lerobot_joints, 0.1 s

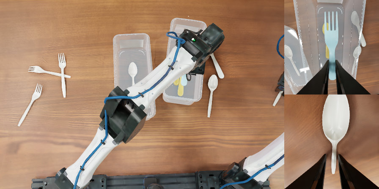R joints -39 126 88 -50 -1 -4, 315 -510 13, 2 1 -100, -58 -81 -2, 28. L joints -49 142 139 -72 -7 -36, 380 -130 109, 24 -10 -96, -18 -98 5, 14. Camera 39 55 899, 30 -4 -95, -4 -100 3
{"right_j1.pos": -39.2, "right_j2.pos": 126.2, "right_j3.pos": 87.7, "right_j4.pos": -50.5, "right_j5.pos": -1.1, "right_j6.pos": -4.3, "right_grip.pos": 30, "left_j1.pos": -48.8, "left_j2.pos": 142.4, "left_j3.pos": 139.0, "left_j4.pos": -71.7, "left_j5.pos": -7.2, "left_j6.pos": -36.1, "left_grip.pos": 15}

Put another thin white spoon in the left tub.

{"right_j1.pos": -39.0, "right_j2.pos": 127.5, "right_j3.pos": 86.6, "right_j4.pos": -49.7, "right_j5.pos": 0.0, "right_j6.pos": -3.7, "right_grip.pos": 13, "left_j1.pos": -48.7, "left_j2.pos": 146.8, "left_j3.pos": 136.9, "left_j4.pos": -70.2, "left_j5.pos": -7.0, "left_j6.pos": -36.2, "left_grip.pos": 0}
